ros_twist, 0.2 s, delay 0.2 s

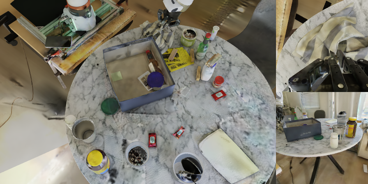R 409 217 98, -33 -17 -93, 85 38 -37, 14. Camera 871 -514 985, -30 34 -89, 75 66 0

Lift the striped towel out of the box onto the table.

twist: {linear: {x: 0.002, y: 0.003, z: -0.001}, angular: {x: 0.02, y: 0.02, z: 0.00}}
gripper: {position: 0.000}
